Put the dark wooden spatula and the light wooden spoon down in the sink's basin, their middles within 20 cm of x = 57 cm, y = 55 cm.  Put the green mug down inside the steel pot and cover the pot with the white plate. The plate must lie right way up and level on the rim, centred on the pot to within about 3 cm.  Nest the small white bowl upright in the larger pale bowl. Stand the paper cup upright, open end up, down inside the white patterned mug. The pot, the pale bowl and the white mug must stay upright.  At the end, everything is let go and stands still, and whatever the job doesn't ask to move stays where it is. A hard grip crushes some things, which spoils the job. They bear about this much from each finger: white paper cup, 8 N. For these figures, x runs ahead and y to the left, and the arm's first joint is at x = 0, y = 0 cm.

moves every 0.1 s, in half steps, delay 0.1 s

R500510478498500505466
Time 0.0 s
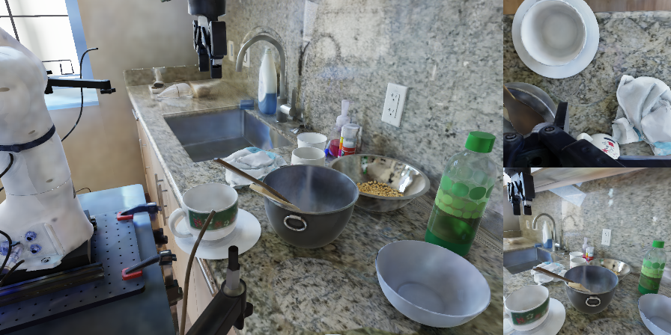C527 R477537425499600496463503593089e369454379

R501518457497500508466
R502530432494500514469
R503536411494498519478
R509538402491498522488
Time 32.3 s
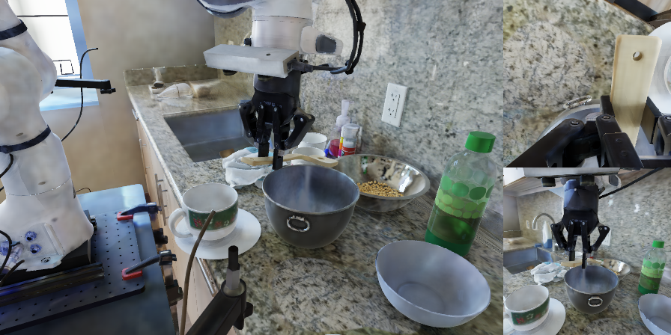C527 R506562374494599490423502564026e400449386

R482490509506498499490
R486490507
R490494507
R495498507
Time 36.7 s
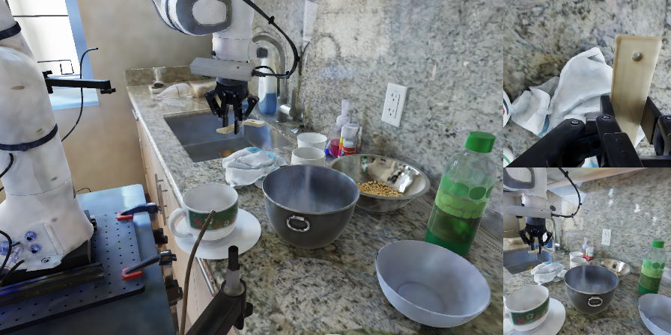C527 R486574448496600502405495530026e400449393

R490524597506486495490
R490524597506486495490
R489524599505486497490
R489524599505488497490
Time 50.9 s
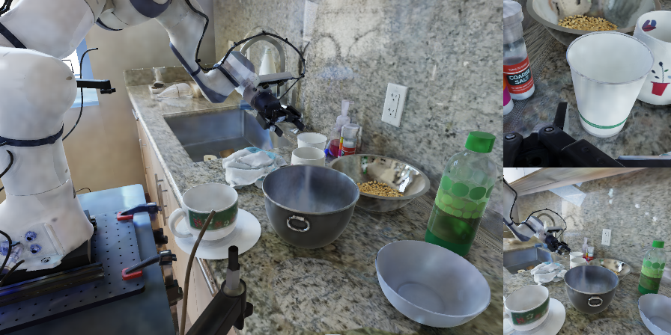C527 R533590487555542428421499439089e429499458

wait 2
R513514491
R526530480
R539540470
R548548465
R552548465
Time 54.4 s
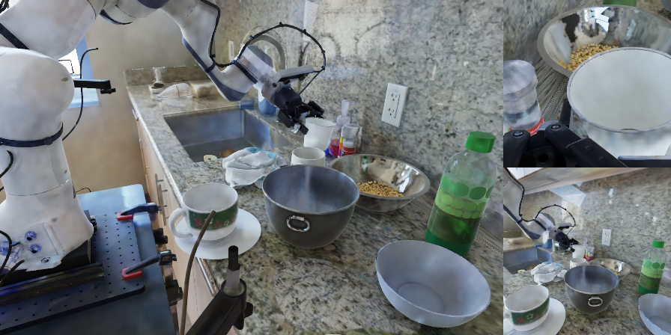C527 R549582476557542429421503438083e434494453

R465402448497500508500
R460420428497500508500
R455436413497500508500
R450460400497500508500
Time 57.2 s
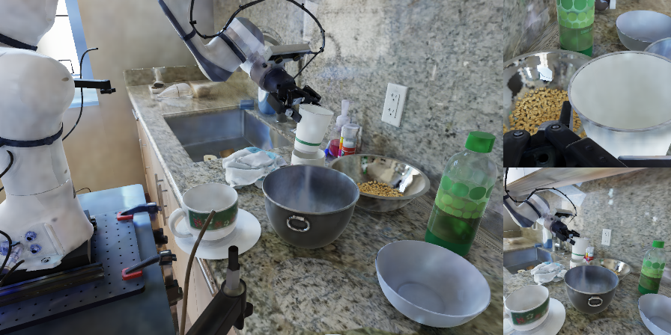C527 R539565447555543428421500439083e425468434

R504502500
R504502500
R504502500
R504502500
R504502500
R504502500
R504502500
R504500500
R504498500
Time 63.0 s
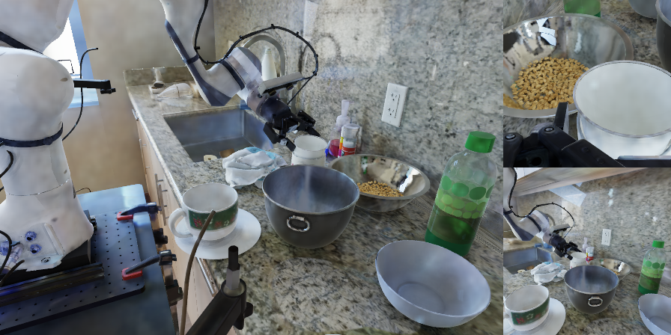C527 R538585450558543431421509439089e429476442

R496498497
hold
hold
hold
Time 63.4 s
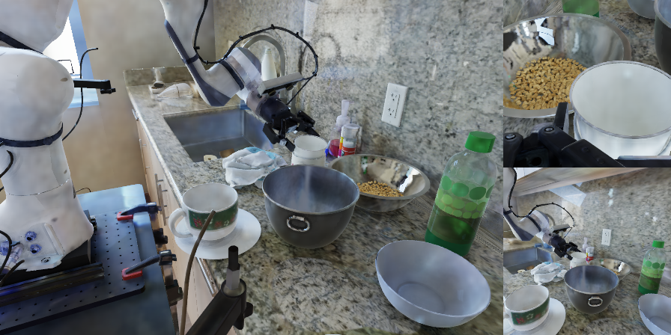C527 R538585450558543431421508439089e429476441

hold
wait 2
R488504512496500504500
R476508523491500509500
R467502536493500512500
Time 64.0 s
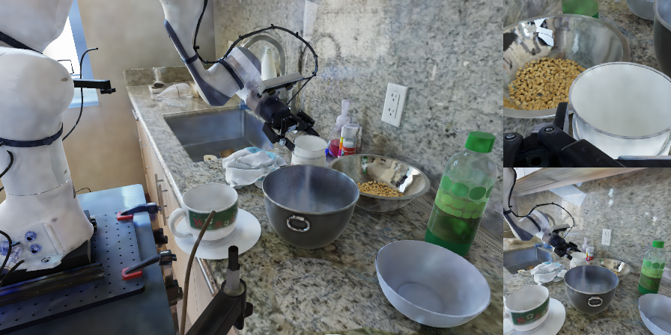C527 R537585450558542430422506438089e429476441

R465496546495502513500
R471470545509502518500
R478450542520502522500
R485440523527506518460
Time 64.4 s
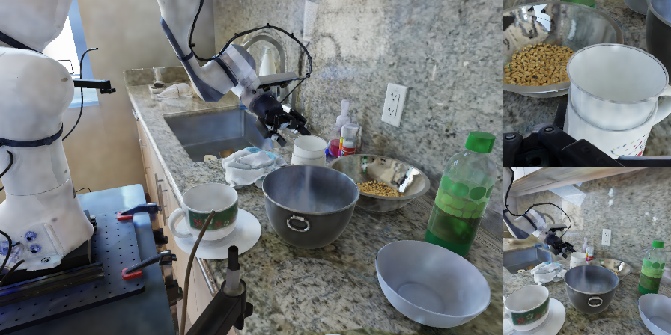C527 R532584456555546430422500438089e428475441

R487440506530510516460
R490460471529520508460
R490482444528526502463
R491502424525532497473
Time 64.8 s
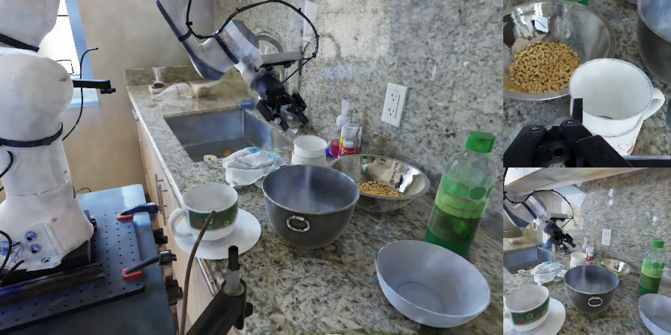C527 R530574456548556433418502443063e426468434

R492512412524536490482
R493516410526540485491
R493516410525542483500
R494514411527542482500
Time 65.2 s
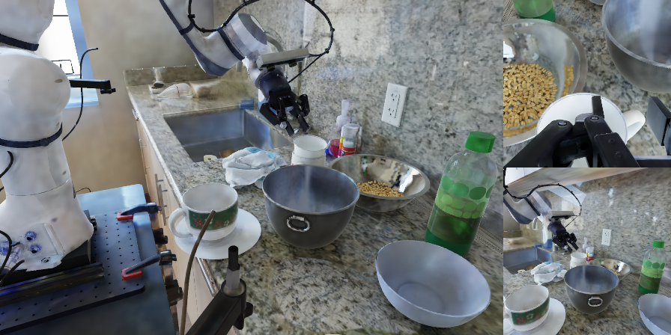C527 R530573442539560430410510459040e426464428

R497510412527542482500
R497510412527542482500
R497508412527542482500
R498508414526542480500
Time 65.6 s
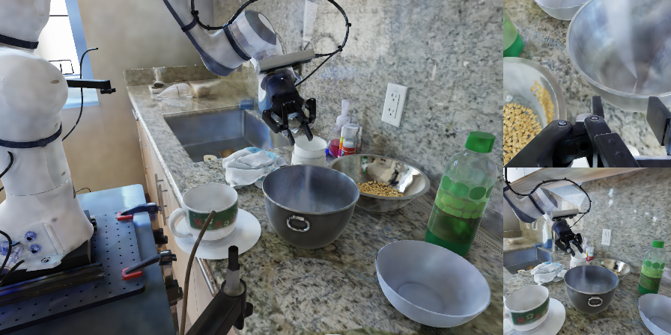C527 R529573429530563429405519476040e427462423

R498508414526542480500
R498510414526542480500
R500510413528542480500
R500508413528542480500
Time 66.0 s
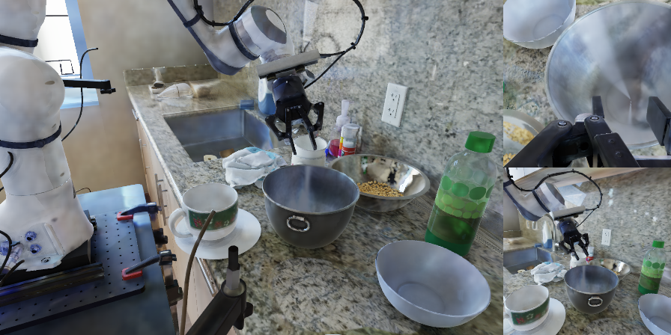C527 R528573415521567429404527498040e427460417

R500508415525542479500
R500506415525542479500
R501506417525544479500
R503506416525544479500
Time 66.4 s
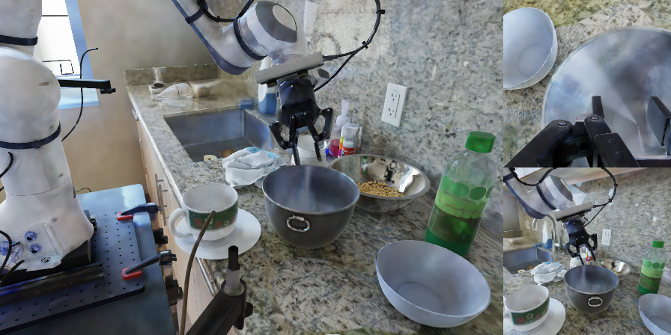C527 R528573400512573432408534520040e426458411

R503506416525544479500
R505506415523544480500
R505506415522544478500
R507504414522544478500
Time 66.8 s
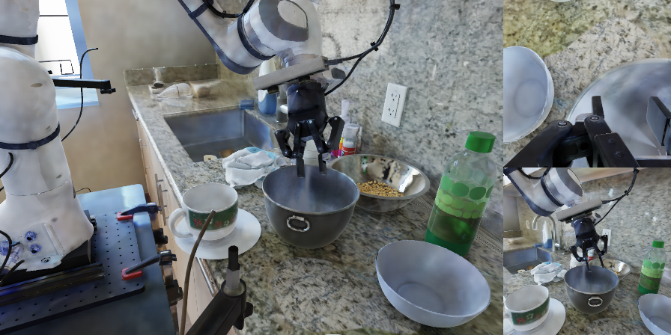C527 R527573384503579438419538544040e426456405

R509504413522542478500
R509504413522542478500
R509502413522544478500
R511504414522544476500
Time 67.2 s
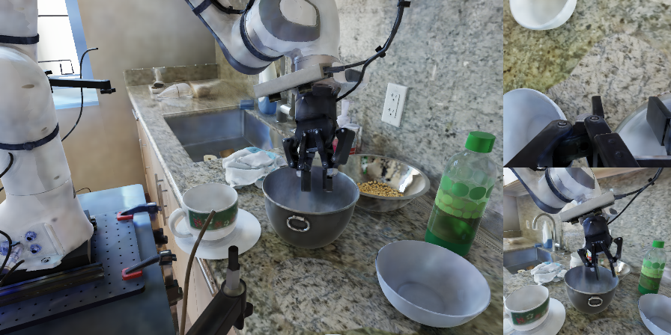C527 R526573370497584446433539563040e426455400

R513504413520544477500
R513508413520546477500
R514510411520546477500
R518516409519546475500
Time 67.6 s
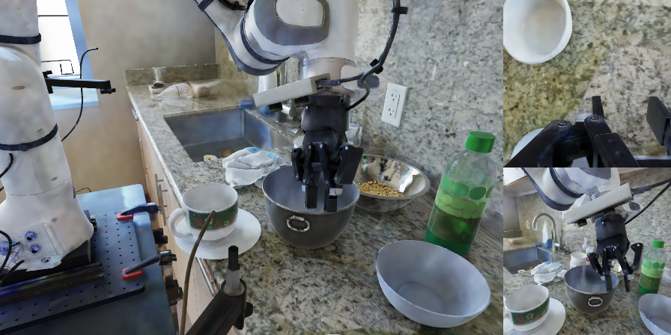C527 R525574356494589455451536579040e426455395

R523520406517548476500
R525530405515548477500
R526538404514548480500
R530544407513546480500
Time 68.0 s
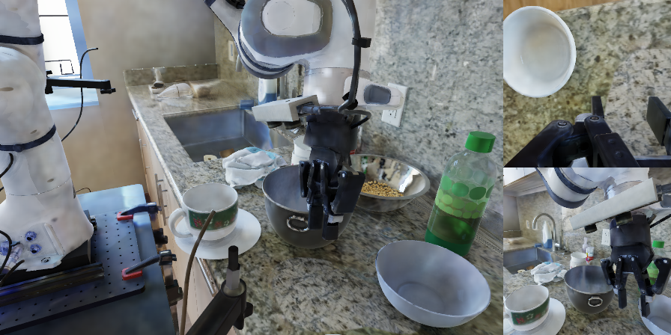C527 R524576344493594467474530592040e428456392

R533544413511540481500
R534538425506532486500
R535536436505526487500
R536532447503520487500
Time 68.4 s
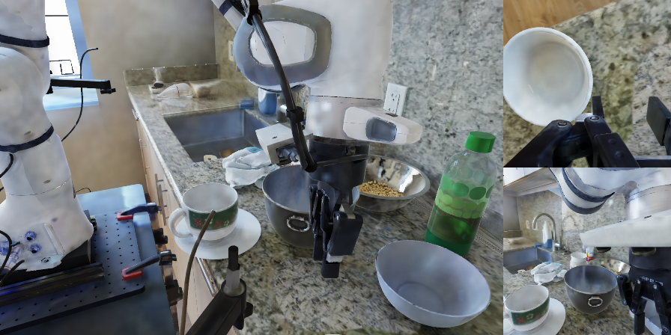C527 R523582334494597476495524597040e433458390

R535530454502518490500
R532526457502514490500
R532522462500512491500
R532516466498508492500
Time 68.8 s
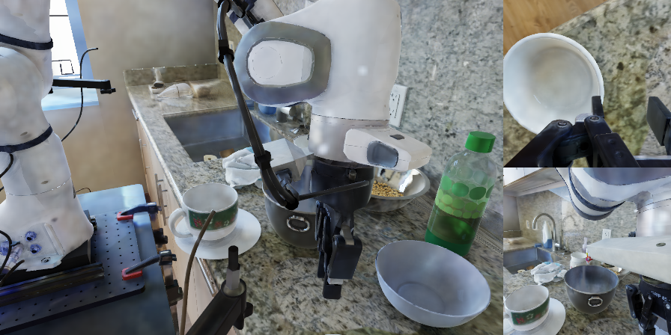C527 R524586330495598480505520598040e437460389

R531516467498508492500
R531516467498508492500
R530518465498510492500
R530516465499508494500
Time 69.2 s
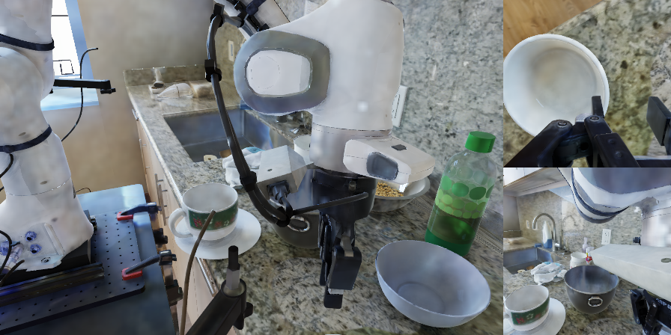C527 R524587328495598481509519598040e438461389

R529512468499506494500
R529510472497504495500
R528506475496502496500
R527506478496500496500
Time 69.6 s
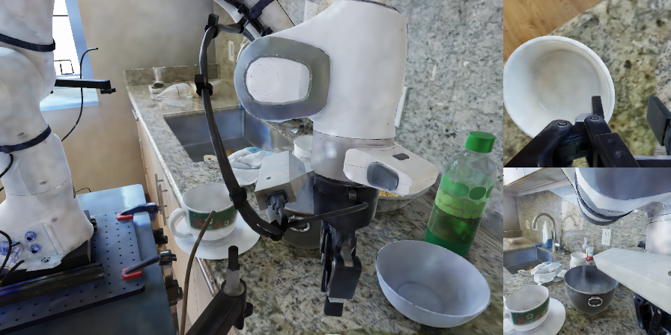C527 R524589326496598483512518598040e439462388

R528504480496500496500
R527504478496500496500
R523506480
R515506486
